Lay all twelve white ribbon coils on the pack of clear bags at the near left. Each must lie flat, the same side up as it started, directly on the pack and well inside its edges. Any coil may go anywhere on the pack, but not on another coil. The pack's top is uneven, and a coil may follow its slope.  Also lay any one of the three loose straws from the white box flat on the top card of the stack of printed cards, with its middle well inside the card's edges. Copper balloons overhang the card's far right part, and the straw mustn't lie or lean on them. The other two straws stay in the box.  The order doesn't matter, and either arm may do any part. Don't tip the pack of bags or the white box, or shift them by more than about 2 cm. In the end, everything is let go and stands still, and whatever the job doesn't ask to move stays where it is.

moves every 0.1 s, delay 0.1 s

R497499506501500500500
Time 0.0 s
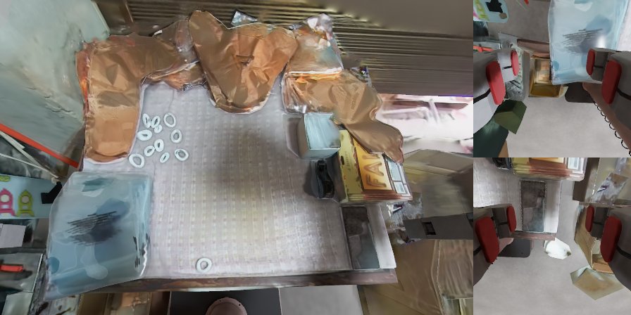C569 R603605259501600502600498508103e625551236 L391603251501600501600499508103e370550226

R494496513503499500500
R487494526506499501500e507486501
R482492538509499501500e507483502
R480490549511500500500
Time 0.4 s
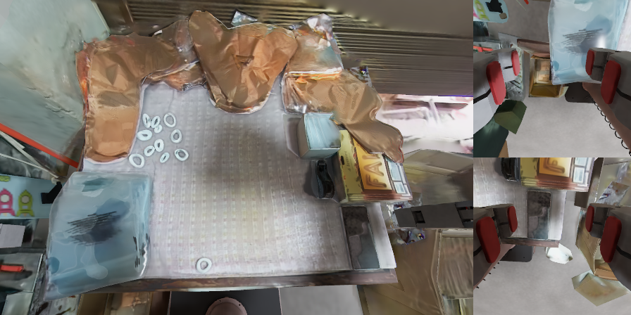C569 R598604268500600509600499509106e624549237 L391603251501600501600499508105e370550226

R472489558513499501500
R469489562514498502500
R470489562515499502500
R471497561517499502500
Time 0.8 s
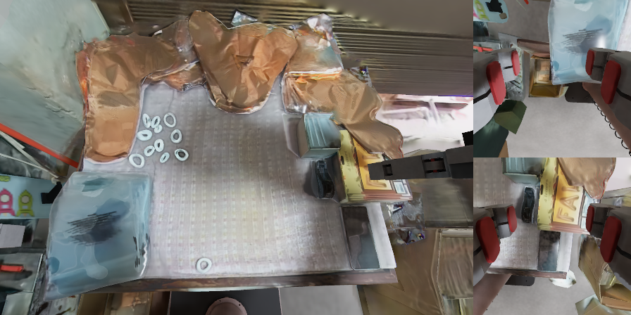C569 R585600293497596528600501509106e621548239 L391603251501600501600499508105e370550226

R471505560520498502500
R475518554523497502500
R477527551525496502500
R482534539524497502500
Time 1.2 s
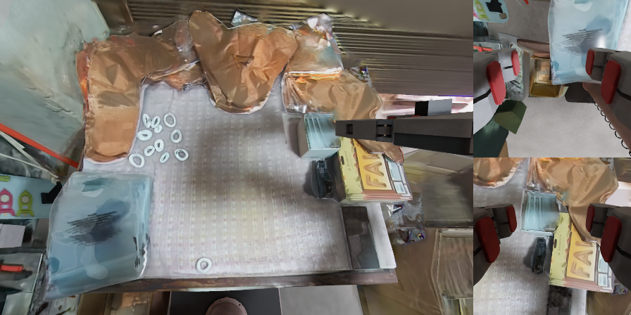C569 R573606319491580559599501513106e622562233 L391603251501600501600499508105e370550226

R486536530523497503500
R491533516518498502500
R498528505513499501500e501544454
R497518502508499501500e496529468
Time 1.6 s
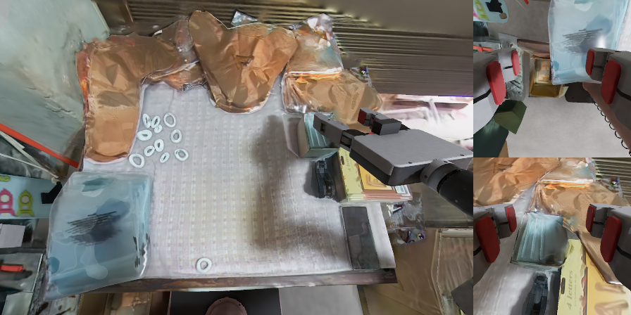C569 R569619328486560579599502516106e627582218 L391603251501600501600499508105e370550226

R498512500503500501500
R497506501
R497504501
R497501501
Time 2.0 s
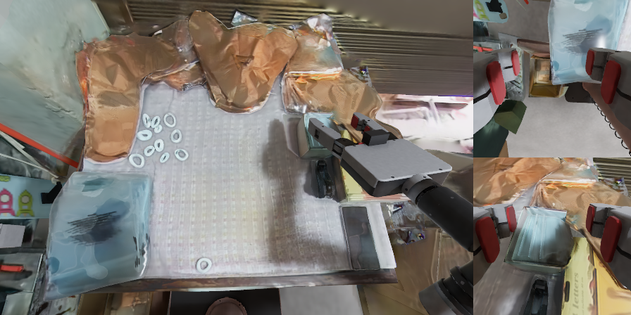C569 R569624327487558580599501515106e626589211 L391603251501600501600499508105e370550226

R497497501e496503498
R497495501e496503499
R497495501
R497496501
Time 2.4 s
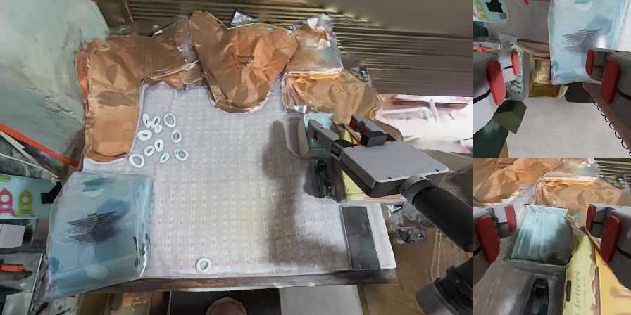C569 R569625327487558580599502515106e625590210 L391603251501600501600499508105e370550226

R497496501
R498497501
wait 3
R499504502500500500460
R498509504500500500460
R498511505500500500463
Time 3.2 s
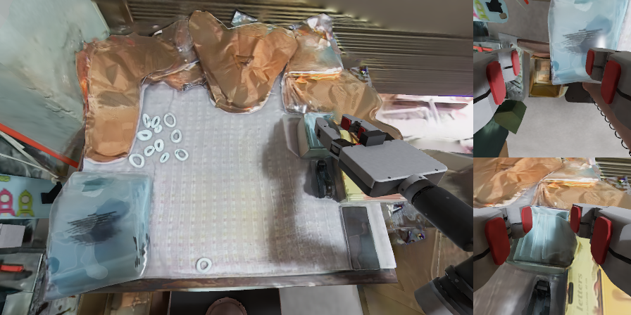C569 R568625328486558580599502516067e625590210 L391603251501600501600499508105e370550226

R498512506500501500460
R499511504500501500506
R499509502
R500507501e495506494
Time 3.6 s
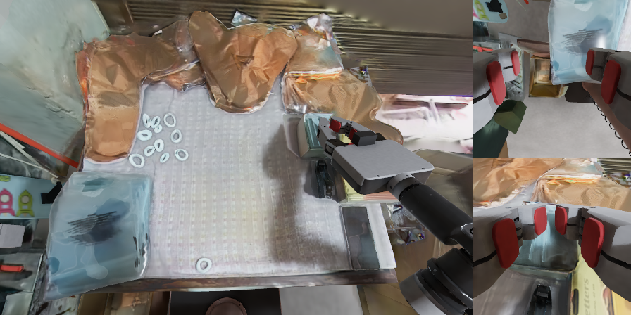C569 R567630330487558581599502515025e623591209 L391603251501600501600499508105e370550226

R500506500e495506494
R503504500
R507502501
R510500501
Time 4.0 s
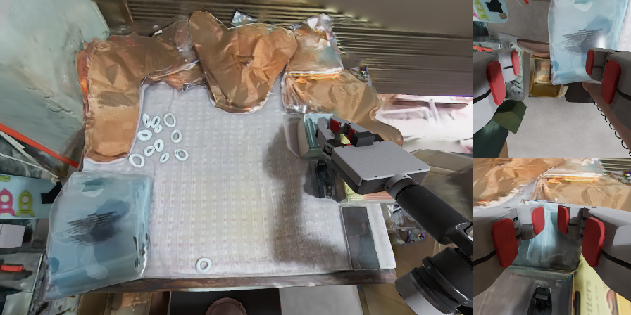C569 R568631331486557581599502515023e623592207 L391603251501600501600499508105e370550226

R510500501
R509500501
R509500501
R505494501
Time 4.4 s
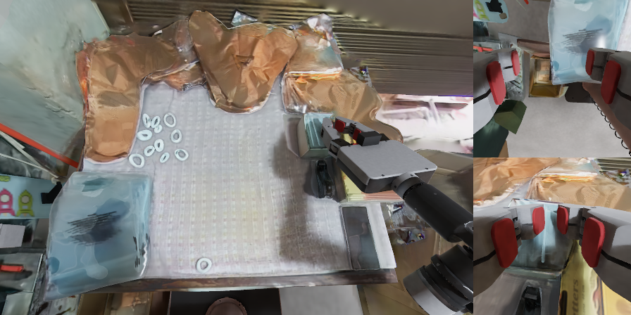C569 R572631331486557581599502515023e626591207 L391603251501600501600499508105e370550226

R502487500
R500483501502500500540
R499481502504500501540
R497487502511500502540
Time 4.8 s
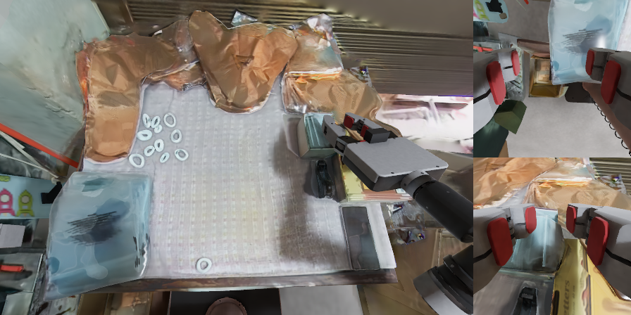C569 R573625332487555582599502514065e626593203 L391603251501600501600499508105e370550226

R495493504518500502540
R496501502520501502525
R495499502521501502507
R497504500514501501500
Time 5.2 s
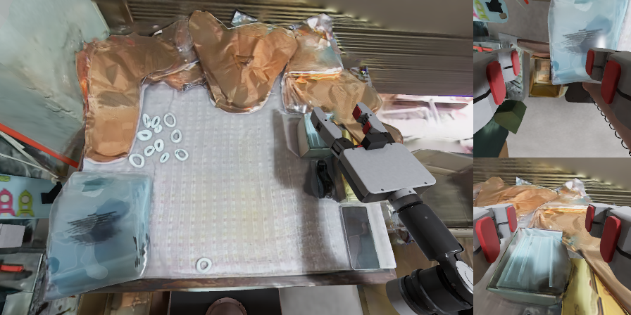C569 R570619334484526595599503515106e619600189 L391603251501600501600499508105e370550226

R499507499508501500500
R501501500504501500500
R501504500
hold
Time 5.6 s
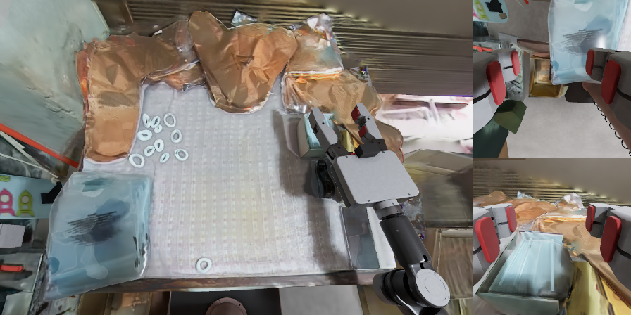C569 R571621334486520597599502514106e609604179 L391603251501600501600499508105e370550226

hold
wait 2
R500503499500500500460
R501506498500500500460
R501509498500500500460
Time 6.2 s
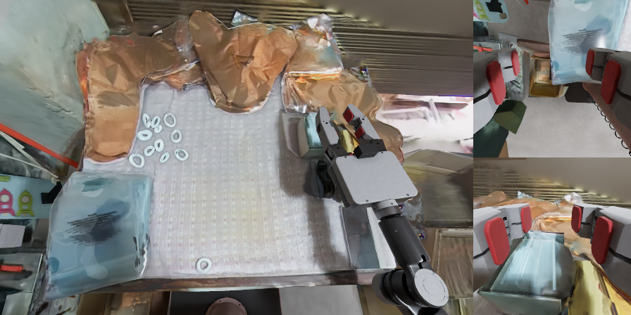C569 R569622334485519597599503515068e609604179 L391603251501600501600499508105e370550226

R501510498500500500460
R500510498
R500509498500500500495
R501508499
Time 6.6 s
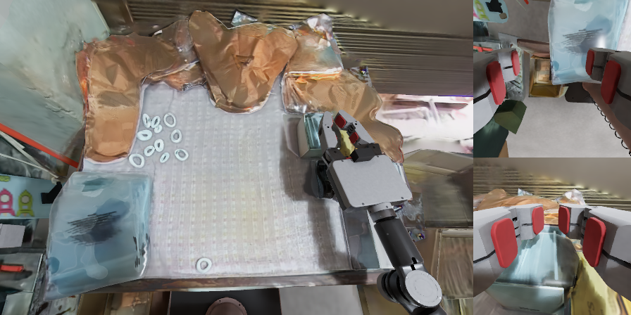C569 R569626333485519597599504515019e610604178 L391603251501600501600499508105e370550226

R501508499
R500508499
R499507500
R500506500
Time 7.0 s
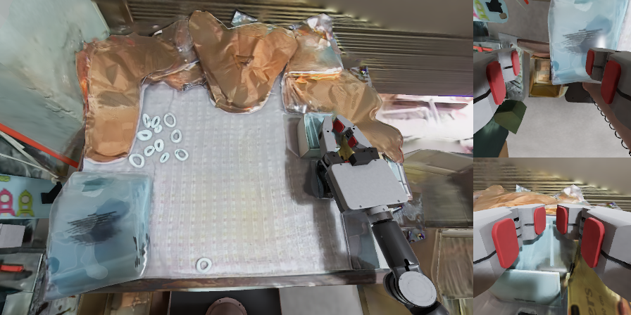C569 R571630332486520597599503514022e613603179 L391603251501600501600499508105e370550226

R500506500
R500504500500500500490
R500502500500500500488
hold
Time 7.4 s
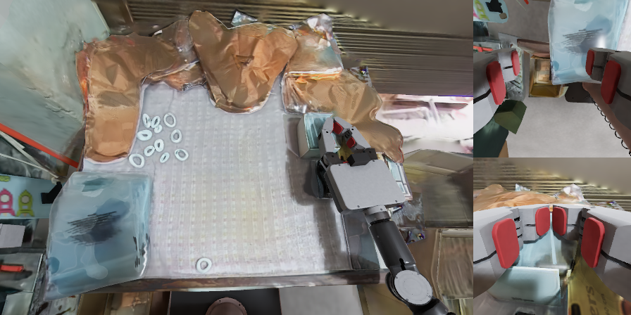C569 R571631333486519597599503514008e614603181 L391603251501600501600499508105e370550226

hold
hold
hold
R500497500
R500494500
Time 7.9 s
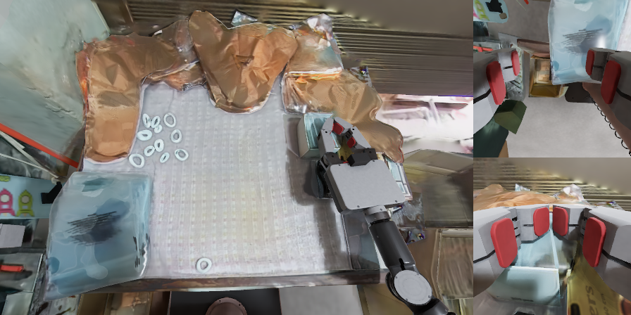C569 R571631333486519597599503514009e614603180 L391603251501600501600499508105e370550226

R500493500
R500493500
R500487500
R500481500
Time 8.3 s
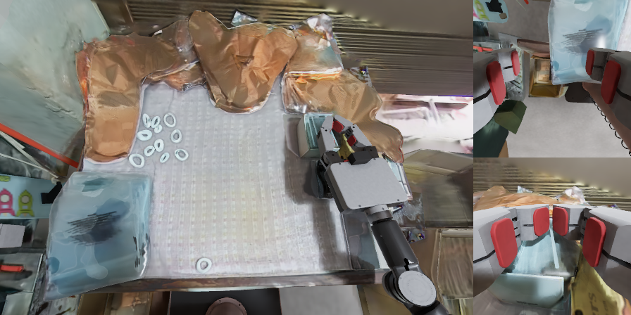C569 R570627333485519597599502515009e611604179 L391603251501600501600499508105e370550226

R500482500
R500486500e502500500
R500493500e505499502
R499498500
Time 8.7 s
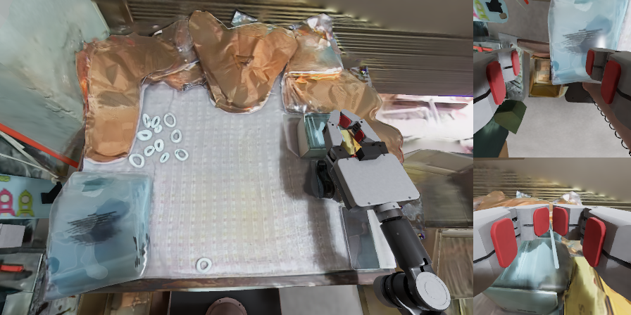C569 R570621333486519597599503514009e609604177 L391603251501600501600499508105e370550226

hold
hold
hold
R506500496
R511500493500501499500
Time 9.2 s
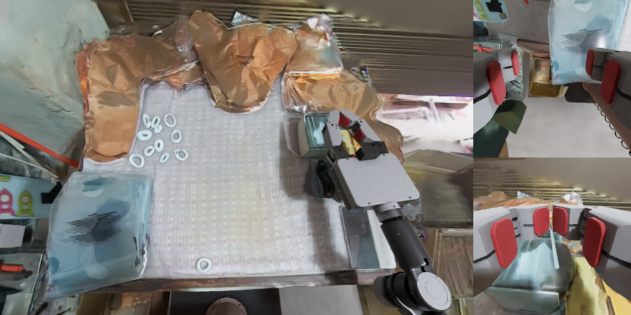C569 R571621332485519597599503514009e610604176 L391603251501600501600499508105e370550226

R522502485500503499500
R532501478500504499500
R531504470500504498500
R525506463500504498500
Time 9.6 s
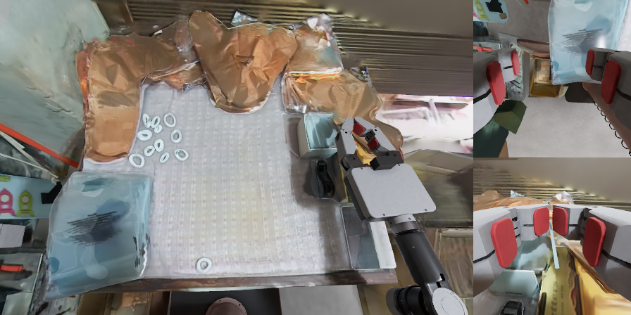C569 R582621324491519598600501509009e613603167 L391603251501600501600499508105e370550226

R518509459500504498500
R512510458500503499500e519487466
R507511467e521488478
R503511477500501498500
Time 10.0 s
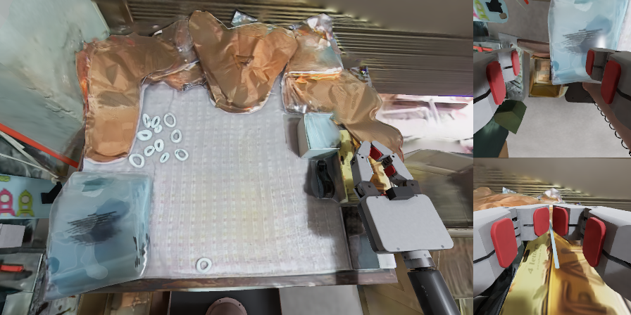C569 R590625308496519598600500504009e618599154 L391603251501600501600499508105e370550226

R502512488
R500514496
R500513499
R500511500
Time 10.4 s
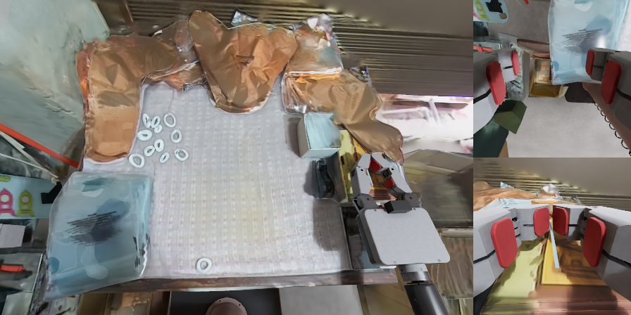C569 R591630305497519598600499503009e622598153 L391603251501600501600499508105e370550226

R500506500
hold
hold
hold
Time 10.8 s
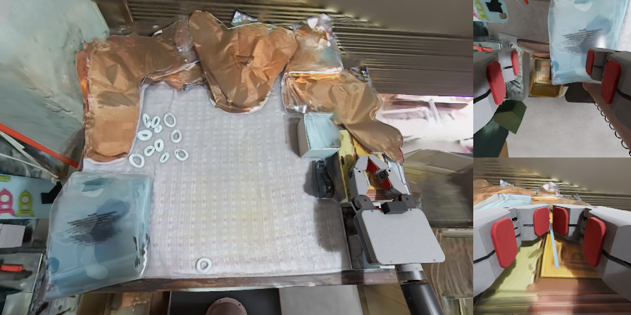C569 R591632305497519598600499503009e623598154 L391603251501600501600499508105e370550226

R499499500499500500519
R500498500500500500519
R501498500500500501506
R500499500
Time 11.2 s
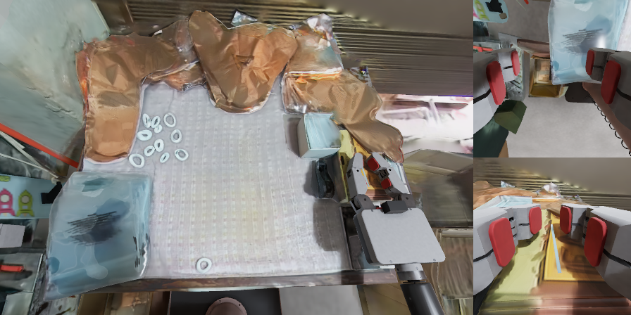C569 R590631305496519598600499504025e622598153 L391603251501600501600499508105e370550226

R500492500
R499487500
R502480500500500500532
R504474501500500500534
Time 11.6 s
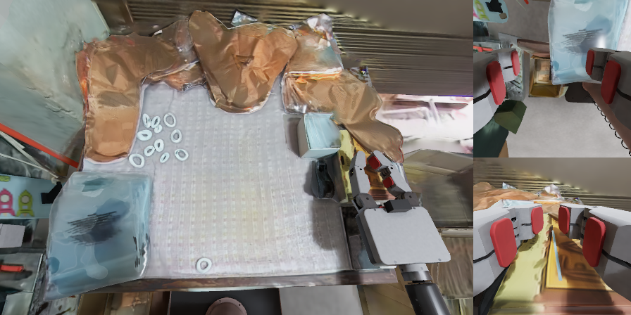C569 R590626305496519598600499504049e623597152 L391603251501600501600499508105e370550226

R517479503500497501540
R530486506500495503540e554479508
R536488507500493501527e575464517
R535489507499492500510
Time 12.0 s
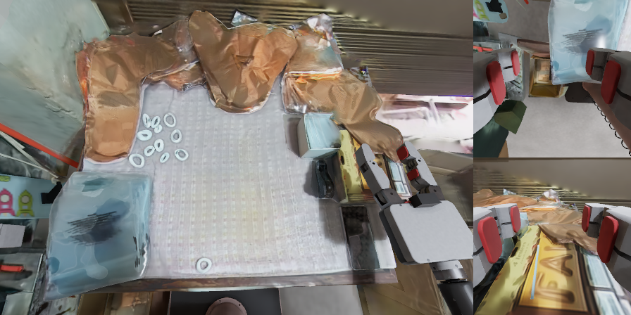C569 R601618308490519598599505510103e635590154 L391603251501600501600499508105e370550226

R525492506499494498500
R514496504500496498500e535466518
R506499501e518482510
hold
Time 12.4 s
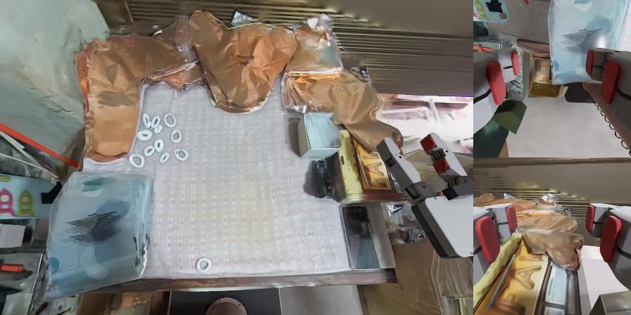C569 R610616310485519597599503515106e653577161 L391603251501600501600499508105e370550226

hold
hold
hold
hold
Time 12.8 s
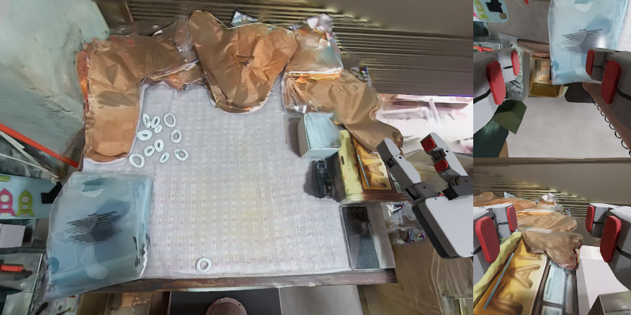C569 R609616310485519597599502515106e654576162 L391603251501600501600499508105e370550226

hold
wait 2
L502501506501500500500
L505502511503500500500
L510505523506501501500e494497499
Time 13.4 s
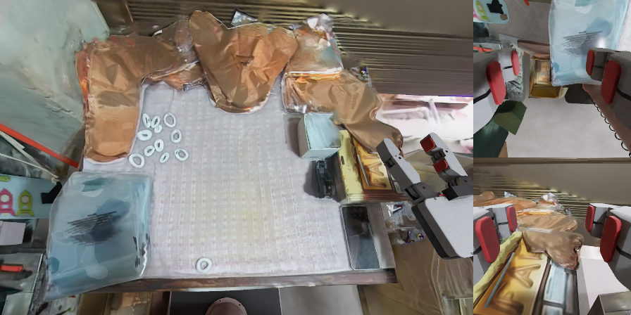C569 R609616310485519597599502515106e654576162 L391603253500600503600500509105e370550226

L515507535509502501500e495498499
L517510547512502502500
L523512555515502502500
L529514557516504501500
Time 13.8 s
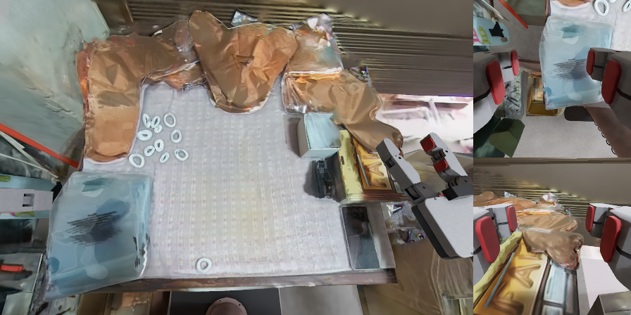C569 R609616310485519597599502515106e654576162 L399607274498598521600501506106e371552226

L532516556517505501500
L539518549518508500500
L547520542518512500500
L554522528518516499500
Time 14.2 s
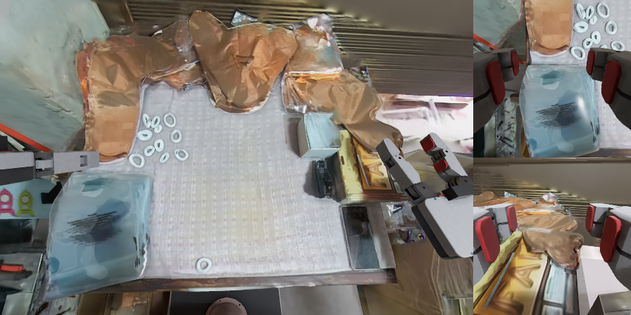C569 R609616310485519597599502515106e654576162 L415613297501588547600502494106e374563223

L560524517518520498500
L563526510518521496500e498554462
L563527507517521494500e499554453
L560527505515520493500
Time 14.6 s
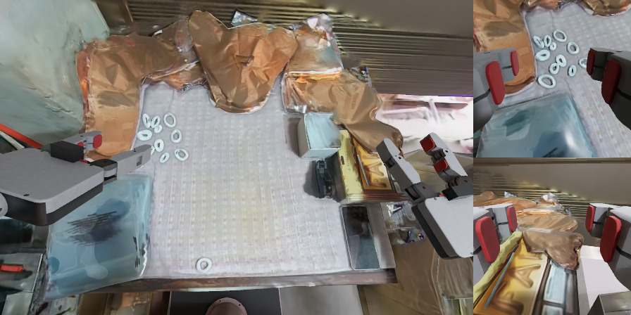C569 R609616310485519597599502515106e654576162 L443621306525570567593502463106e374581210

L554525506514519493500
L539525508515513491500
L526527509517507489500e509535440
L514528507515503490500e522533441
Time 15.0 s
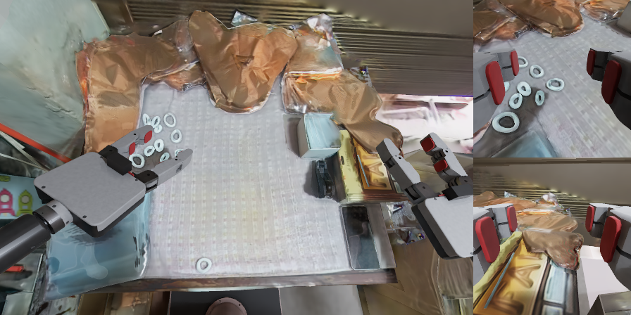C569 R609616310485519597599502515106e654576162 L461630311547547575583504445106e375594191

L505524506512500491500
L501517504507499495500
L499514501502499497500
L499509501
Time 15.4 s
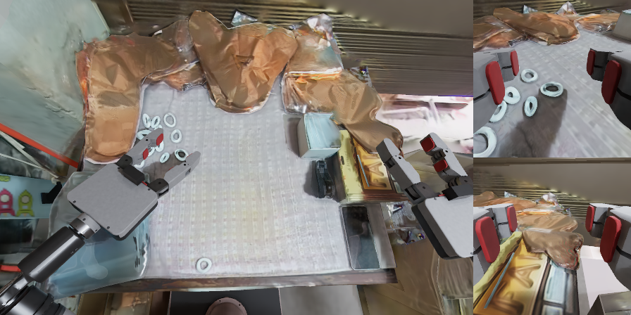C569 R609616310485519597599502515106e654576162 L463637313551533580584503445106e384602177

L499508501
L500504500
hold
hold
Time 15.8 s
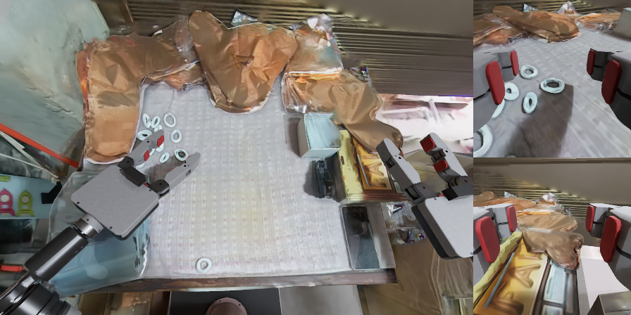C569 R609616310485519597599502515106e654576162 L463640313551533580584503445106e386603176

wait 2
L500506501501500500461
L501512501501500500461
L500515500
L500515501
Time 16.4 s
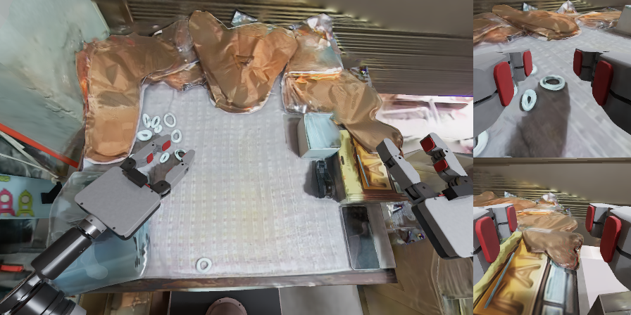C569 R609616310485519597599502515106e654576162 L463643313551532580584503445065e388603175

L500512501
L500508500
L500507500
L500507500
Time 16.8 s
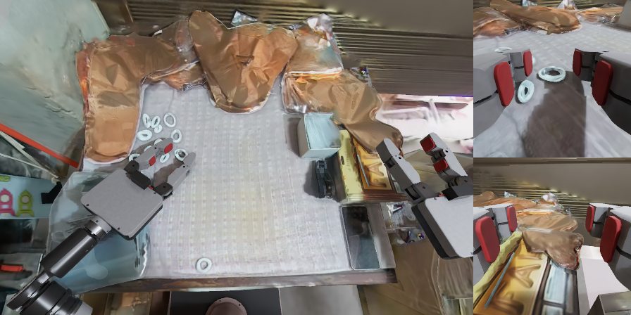C569 R609616310485519597599502515106e654576162 L463648313551532580584503445067e391604174

L500504500
hold
L500500500501500500474
L500500500501500500475
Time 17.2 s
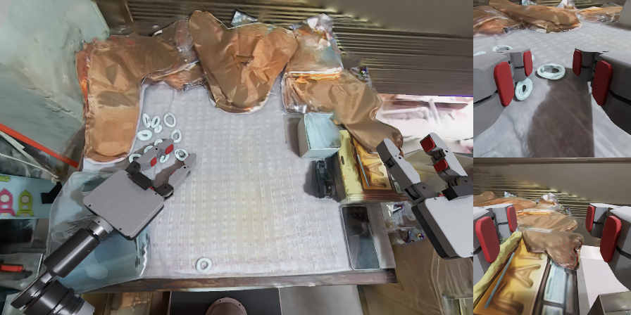C569 R609616310485519597599502515106e654576162 L463648313551532580584504445045e392604174

hold
L500499500500500500506
hold
hold
